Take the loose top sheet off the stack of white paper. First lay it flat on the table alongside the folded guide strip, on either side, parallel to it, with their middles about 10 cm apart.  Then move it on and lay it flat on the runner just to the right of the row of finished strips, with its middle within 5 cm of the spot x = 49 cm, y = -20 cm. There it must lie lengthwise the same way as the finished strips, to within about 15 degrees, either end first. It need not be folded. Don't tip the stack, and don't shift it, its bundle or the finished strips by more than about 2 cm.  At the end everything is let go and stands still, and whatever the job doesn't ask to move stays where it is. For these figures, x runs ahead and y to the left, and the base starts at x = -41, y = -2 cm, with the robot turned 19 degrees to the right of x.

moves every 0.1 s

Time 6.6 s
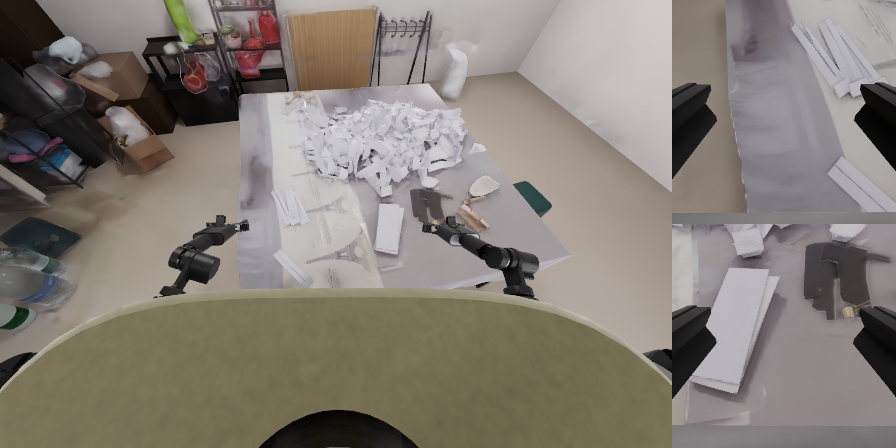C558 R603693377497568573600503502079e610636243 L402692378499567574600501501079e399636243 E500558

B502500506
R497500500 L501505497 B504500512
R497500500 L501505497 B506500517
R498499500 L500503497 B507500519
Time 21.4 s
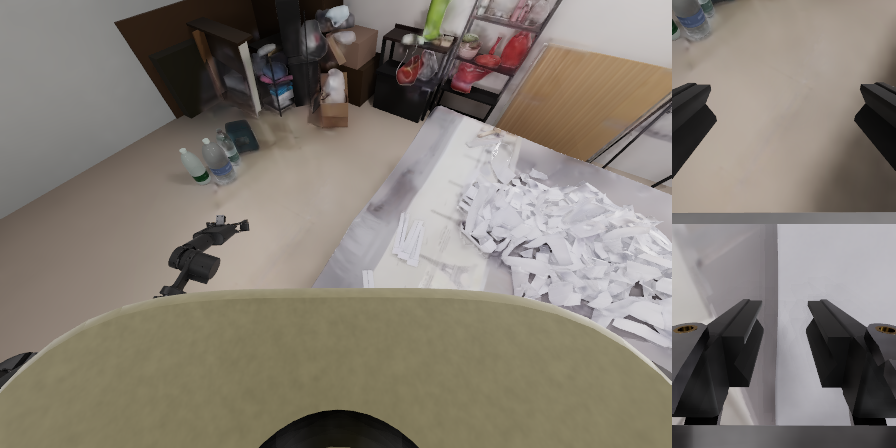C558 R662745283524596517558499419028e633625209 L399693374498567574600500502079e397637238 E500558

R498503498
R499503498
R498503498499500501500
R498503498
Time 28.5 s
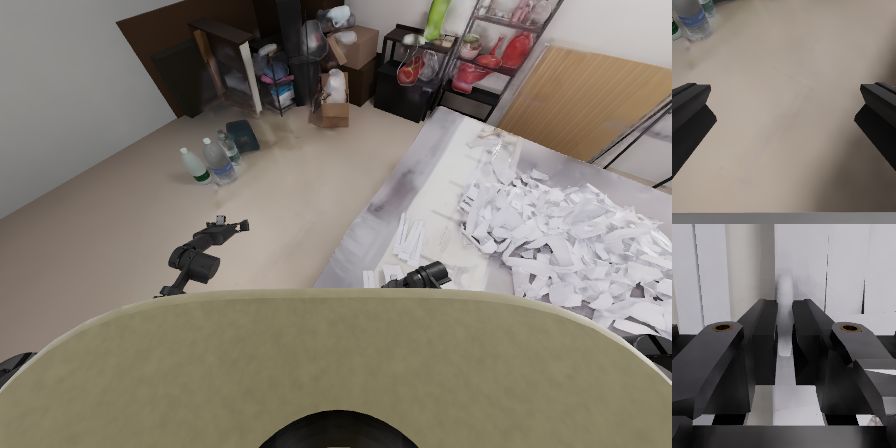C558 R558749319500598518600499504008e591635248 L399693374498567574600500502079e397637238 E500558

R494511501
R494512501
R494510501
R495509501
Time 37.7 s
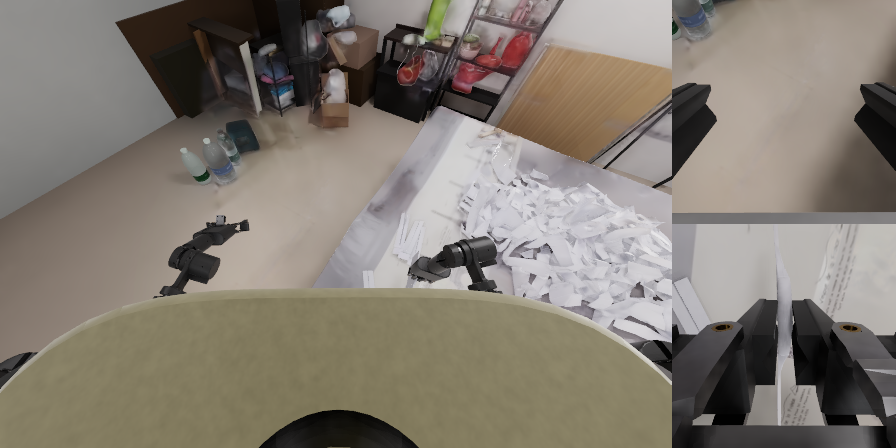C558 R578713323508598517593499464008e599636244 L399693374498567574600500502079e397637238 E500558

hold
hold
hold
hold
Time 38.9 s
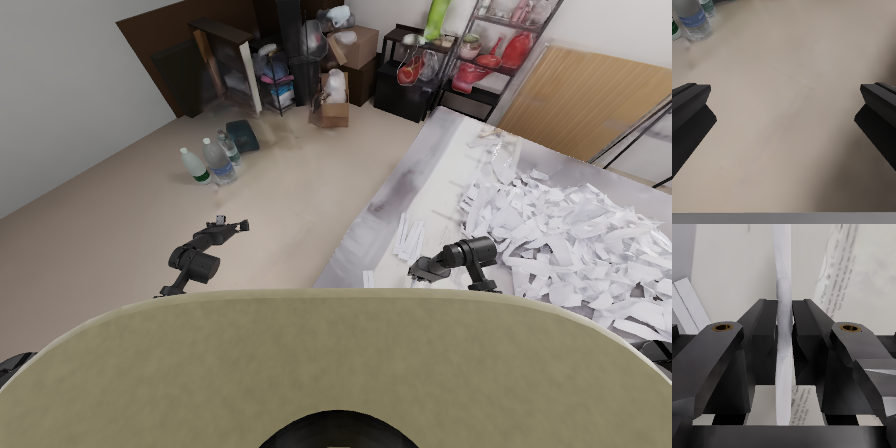C558 R578713323508598517593499464008e599636244 L399693374498567574600500502079e397637238 E500558

hold
hold
hold
hold
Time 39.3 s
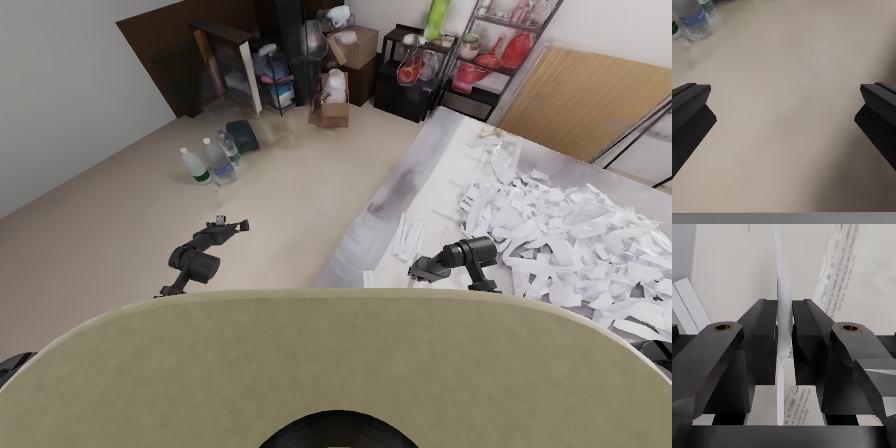C558 R578713323508598517593499464008e599636244 L399693374498567574600500502079e397637238 E500558

hold
hold
hold
hold
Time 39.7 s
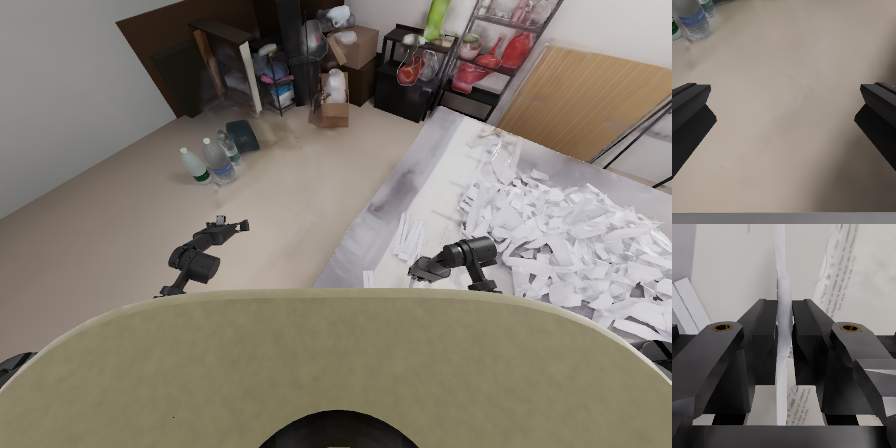C558 R578713323508598517593499464008e599636244 L399693374498567574600500502079e397637238 E500558

hold
hold
hold
hold
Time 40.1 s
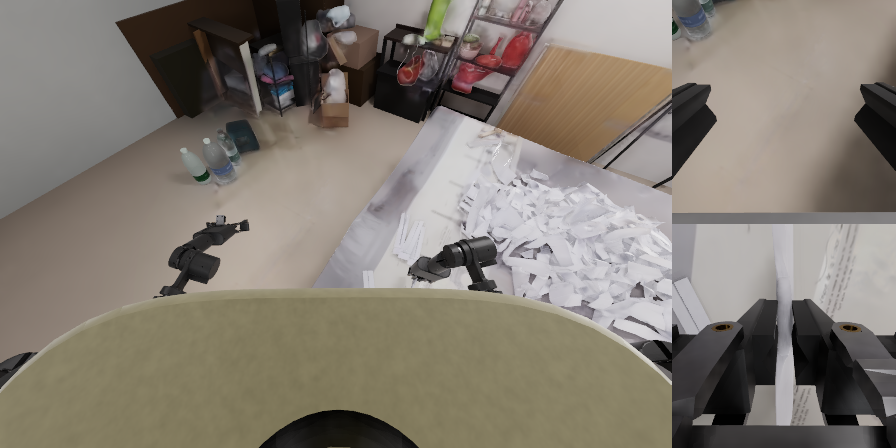C558 R578713323508598517593499464008e599636244 L399693374498567574600500502079e397637238 E500558

hold
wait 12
R505502503e500500503
R517508511499500499492e504499509
R534515522499499497492e508498517
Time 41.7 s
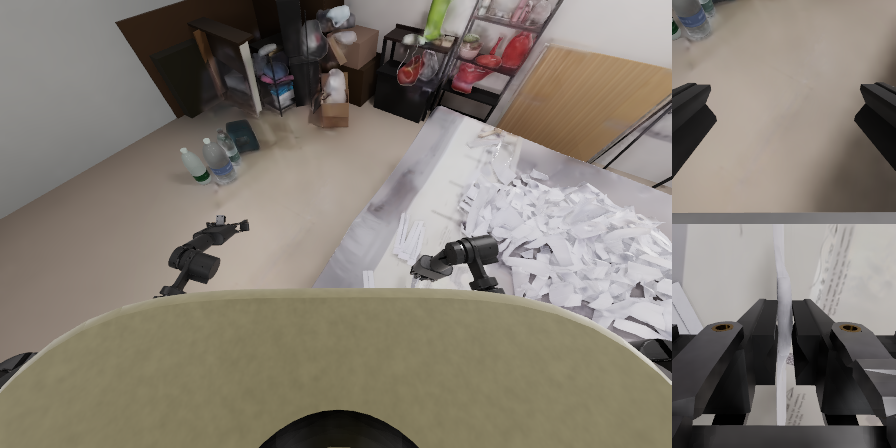C558 R584716326509598516593498464008e601636247 L399693374498567574600500502079e397637238 E500558

R550518532499498497492e512497524
R561519538499499498492e516495529
R569518541500500498492e518493532
R573514541e519491533
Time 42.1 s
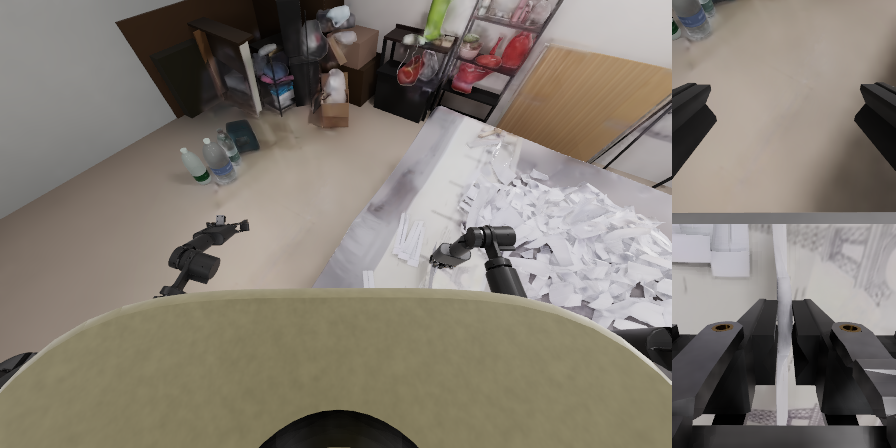C558 R606723340512598515594494467008e606634257 L399693374498567574600500502079e397637238 E500558

R573510540503502500492e520489532
R569505537504503501492e520488530
R561502530504503502492e518487528
R549499526504503502492e516488523
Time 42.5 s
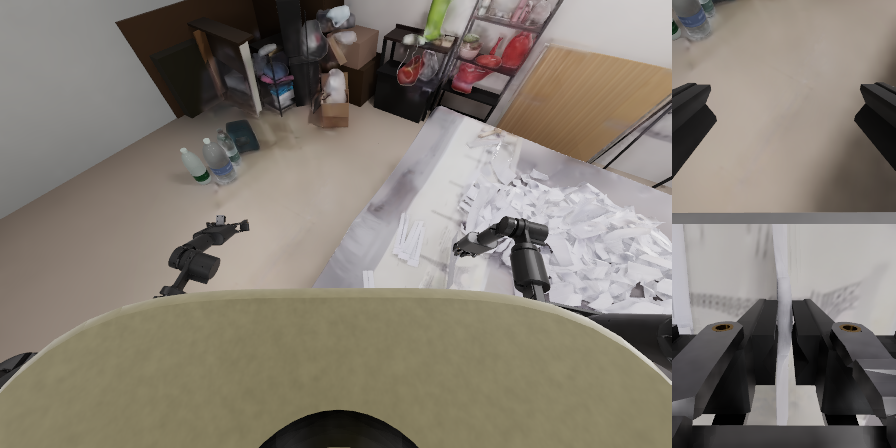C558 R637727356510598519593497464008e614629270 L399693374498567574600500502079e397637238 E500558

R536498519503502502492e512490518
R521497512502501501492e507494510
R508499505e502498503
hold
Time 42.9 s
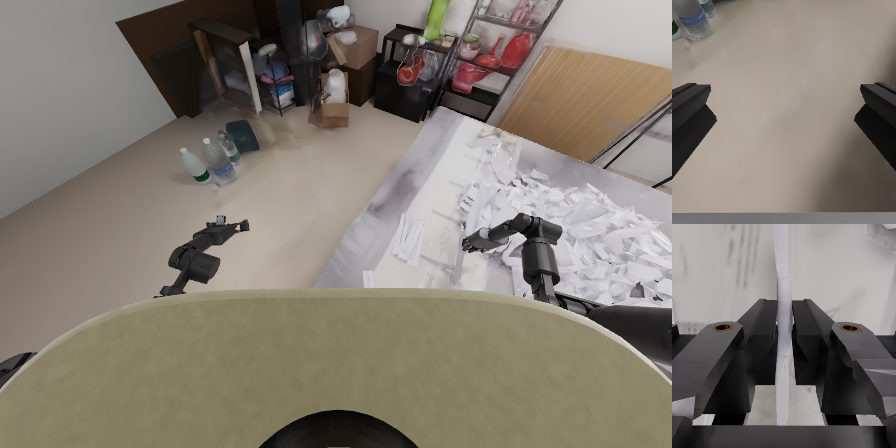C558 R644726360510597521593499463008e617626275 L399693374498567574600500502079e397637238 E500558

hold
hold
hold
hold
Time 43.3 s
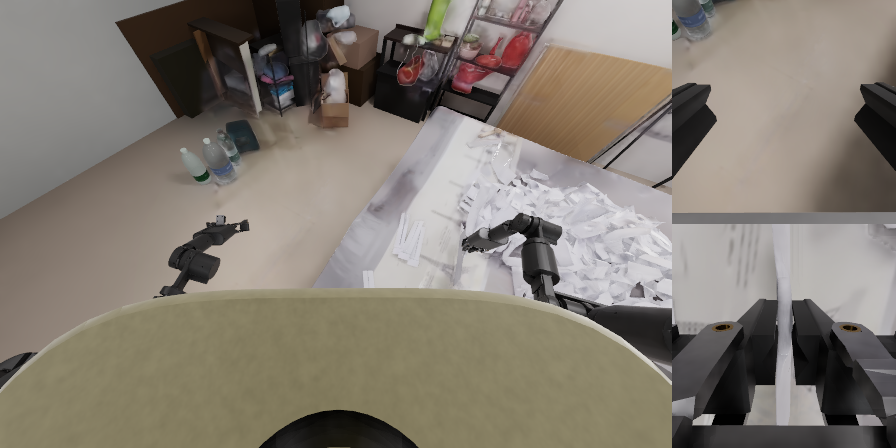C558 R644726360510597521593499463008e617626275 L399693374498567574600500502079e397637238 E500558

hold
hold
hold
hold
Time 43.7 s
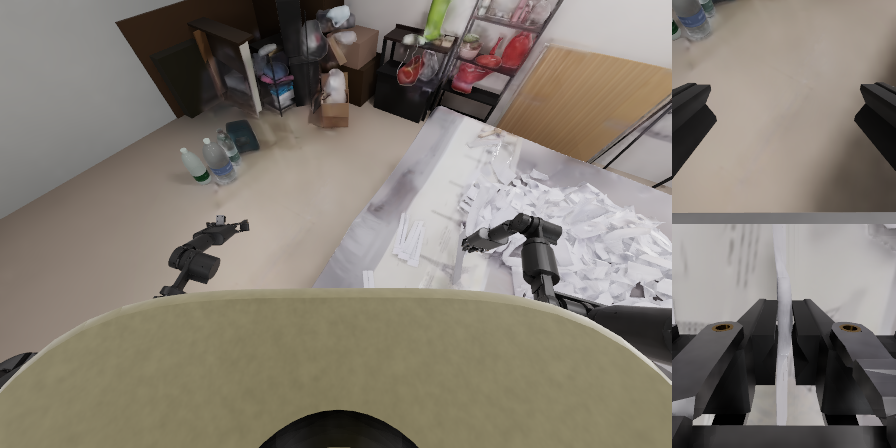C558 R644726360510597521593499463008e617626275 L399693374498567574600500502079e397637238 E500558

hold
R495504501501500500492
R491507503
R489509503501501500492
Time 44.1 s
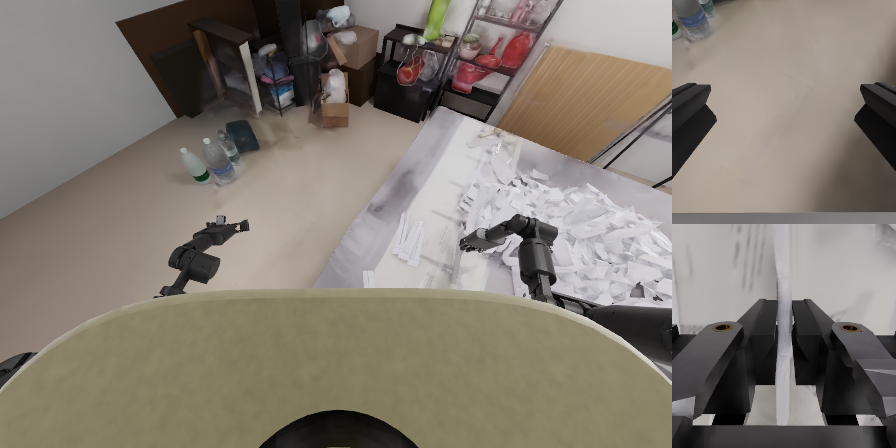C558 R642728361510597523593500463008e615626275 L399693374498567574600500502079e397637238 E500558

R489509503502501500492
R489509504
R490509503501500499492
R490509503
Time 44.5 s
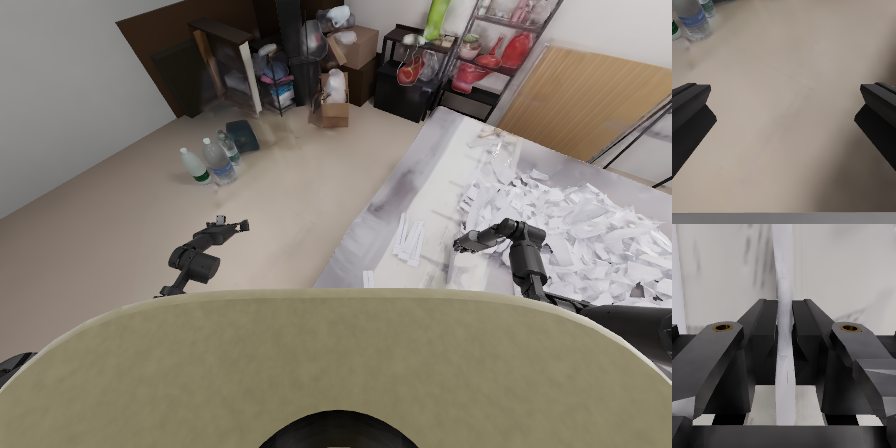C558 R638731362510596524593500462008e613627275 L399693374498567574600500502079e397637238 E500558

R491507503
R491506504501500500492
R489505505
R487506505502500500492
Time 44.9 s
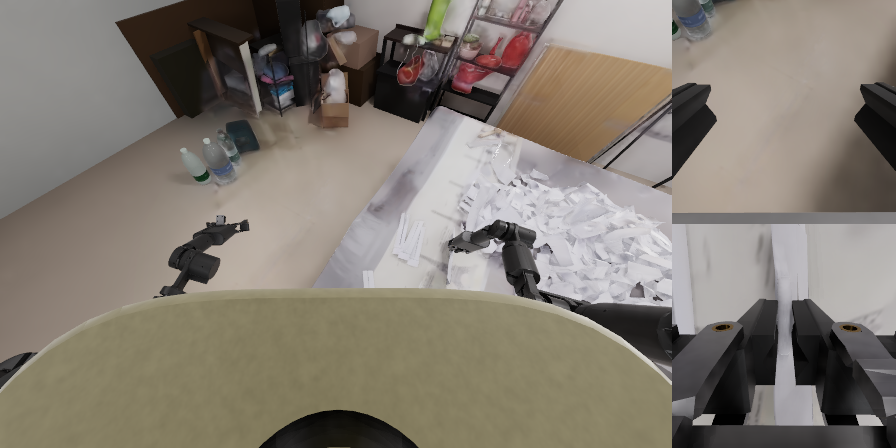C558 R634734364511596526593500462008e610627276 L399693374498567574600500502079e397637238 E500558

R488505506
R488506505501500499492
R488506505
R487505506502500499492
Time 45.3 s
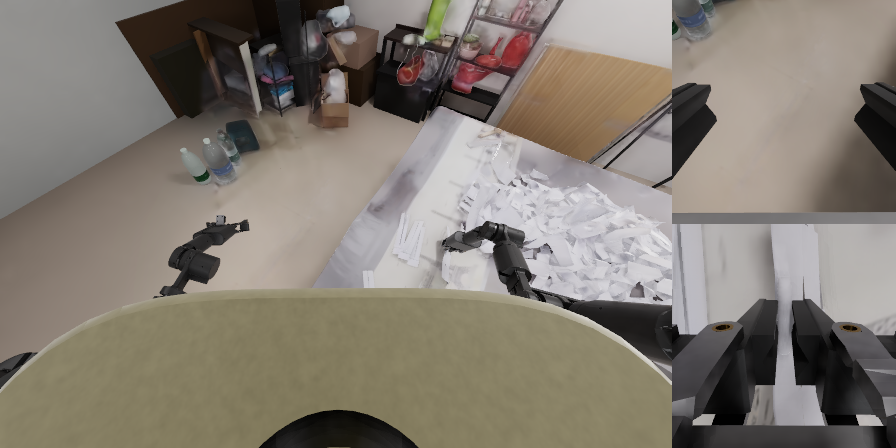C558 R628737366512595528593500462008e607626278 L399693374498567574600500502079e397637238 E500558

R490504505
R491507503
R492510503501500500492
R492511504
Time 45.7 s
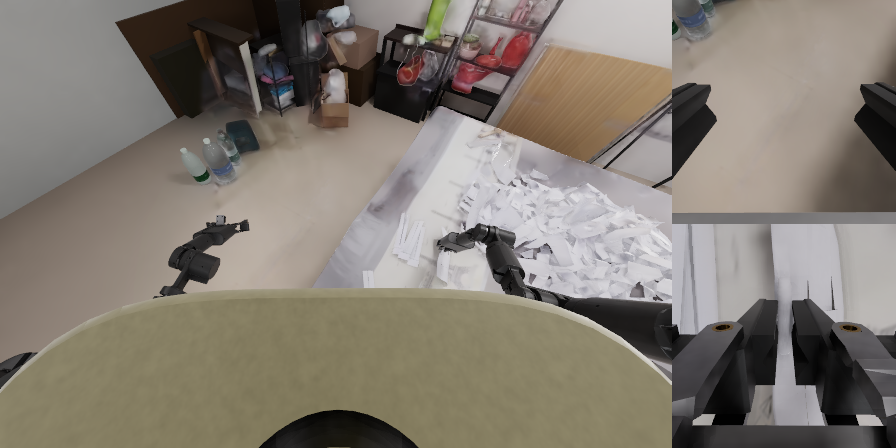C558 R625740367512595529593500462008e604625280 L399693374498567574600500502079e397637238 E500558

R492511503501500500492
R492510504502500499492
R492511504
R491511504
